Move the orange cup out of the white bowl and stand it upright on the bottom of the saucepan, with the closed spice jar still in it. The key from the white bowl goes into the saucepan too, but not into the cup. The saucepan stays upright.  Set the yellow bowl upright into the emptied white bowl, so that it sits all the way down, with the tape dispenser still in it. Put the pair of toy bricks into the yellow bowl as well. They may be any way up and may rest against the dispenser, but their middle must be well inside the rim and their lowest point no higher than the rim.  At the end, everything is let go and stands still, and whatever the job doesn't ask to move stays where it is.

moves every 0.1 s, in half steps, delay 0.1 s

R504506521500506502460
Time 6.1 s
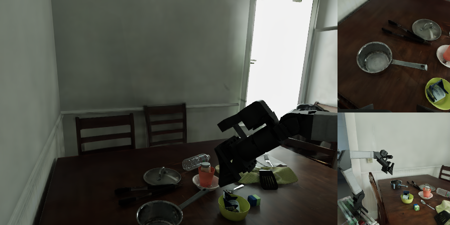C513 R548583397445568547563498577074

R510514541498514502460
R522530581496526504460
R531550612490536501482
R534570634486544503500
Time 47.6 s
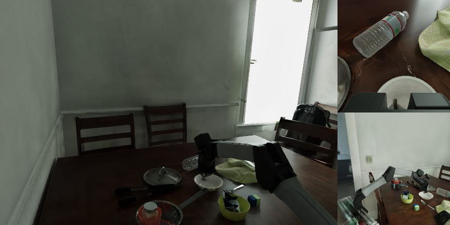C513 R550631492507565575599504487005

R491390513519500512500
R493422507513500507500
R496466504506500505500
R500504498
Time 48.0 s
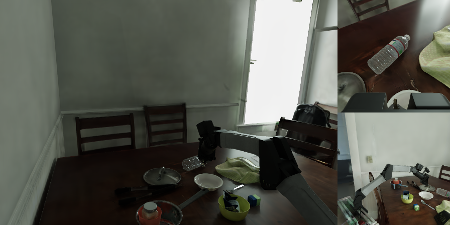C513 R548614495503557582599512488005

R500522496
R500522496
R500520496
R500520496
R500520496
R500520496
R500520496
R500520496
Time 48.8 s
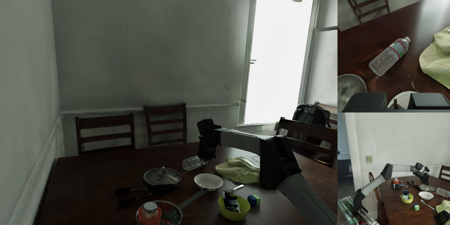C513 R548613495503557582598512488005

R500516498
R500512500
R500510500
R500510500
R500510500
R500510500
R500508500
R500510500
R500508500
R500508500
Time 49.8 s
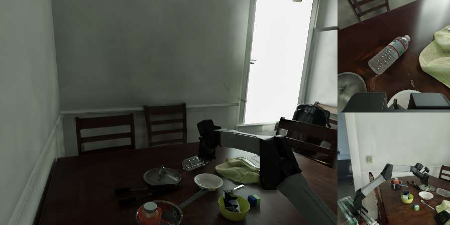C513 R548614495503557582599512488005

R500506500
hold
hold
hold
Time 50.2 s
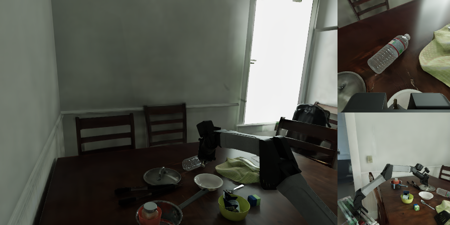C513 R548615495503558581599512488005

R495488491500498500500
R490478483500496502500
R471476451494490503500
R452464423491482505500
R427436392489476509500
R399406371491470513500
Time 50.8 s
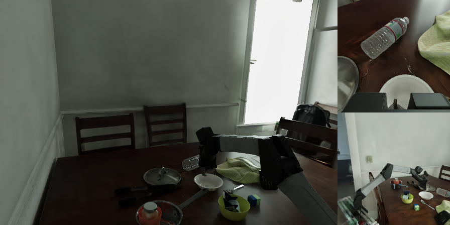C513 R548625487503567574599507490005

R386396359490466517500
R388406356488466519500
R399422355484468518500
R405436355482470516500
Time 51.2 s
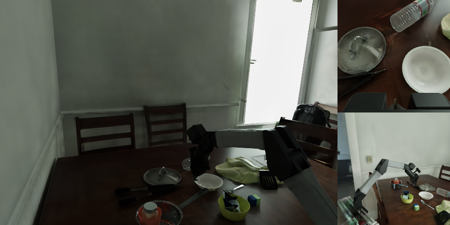C513 R533619464489575565599509506005

R405442353480470516500
R403440353480470516500
R403436353480470518500
R405432355482472518500
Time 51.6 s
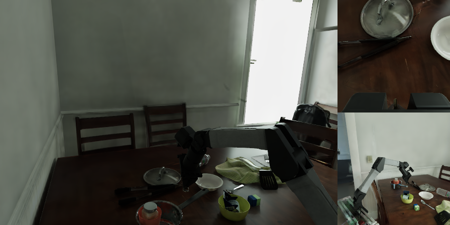C513 R520619440480585549597512519005

R413430372486476519500
R421426391488478519500
R435422425494484521500
R445420452500490522500
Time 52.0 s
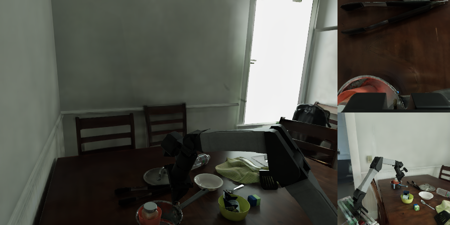C513 R510619419474591533594516530005

R463428474504494519500
R473432487506496517500
R477434494508498515500
R479434494508498515500
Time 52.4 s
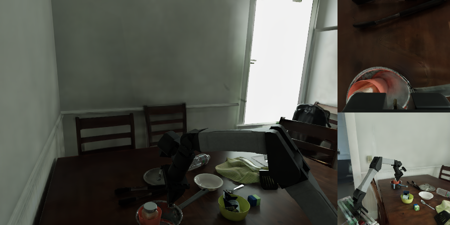C513 R507618415471591530593520531005

R478434496508498515500
R480434496509498513500
R482436496509498513500
R486446497507498511500
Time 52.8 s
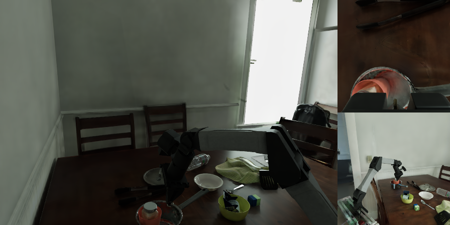C513 R505615415469590531592521532005

R494470499505498507500
R500496502
R502514500
R502516500
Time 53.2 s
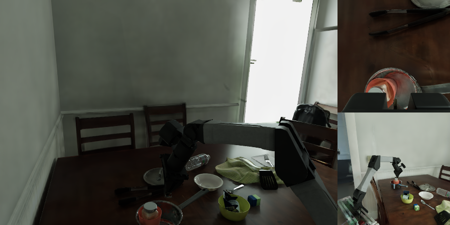C513 R504608415464587534591525533005

R502516500
R502516500
R502516500
R502516500
R504516498
R504516498
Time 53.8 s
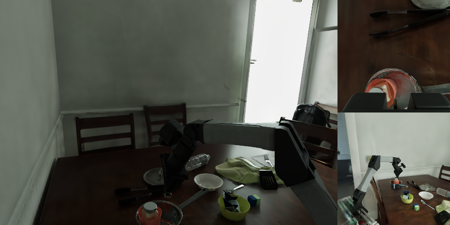C513 R504608415463587534591525533005

R504516498
R504516498
R502512500
R502510500
R500508500
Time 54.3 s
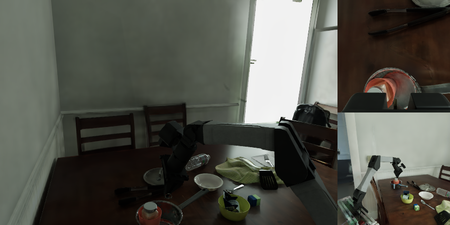C513 R504609415464587533591525533005

R500508500
R500524500496500496500
R500538500495500491500
R502558498491500489500
R502568496491500487500
R504570496491500487500
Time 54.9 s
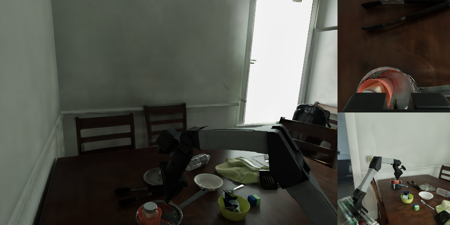C513 R504616415468590530592522532005

R505570494491500487500
R505564494491500487500
R505556494493500489500
R502540496495500491500
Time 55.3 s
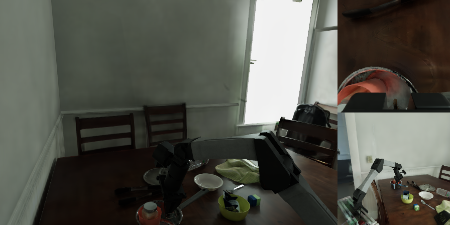C513 R505629414476594525594516531005

R502524498496500496500
R498508500
hold
R498494502500500500514
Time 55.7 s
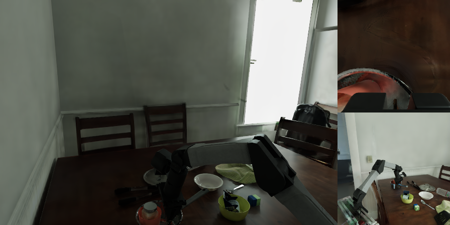C513 R506634413479595523594513531005

R496494500500500500508
R496494502
R494492503
R494490503
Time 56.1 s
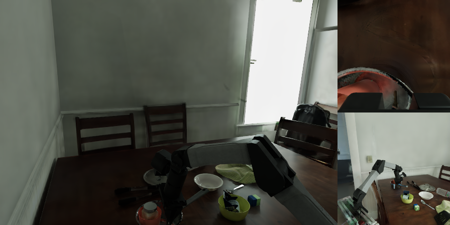C513 R507635413480595522594513531011

R494490503
R496494502
hold
hold
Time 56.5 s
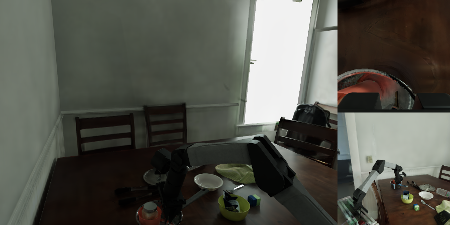C513 R506634413479595523594513531013

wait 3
R498478500504500504500
R498460502505500509500
R496418504510500515500
R494374503516500524500
R493338505521500530500
R493320507523500533500
R515354510517500526500
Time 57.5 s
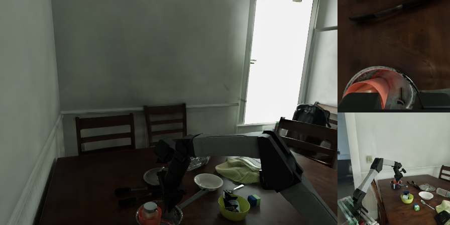C513 R504620414471591529593520532013

R535392516512500515500
R572434528506500505540
R606460541500500496540
R641476557497500490534
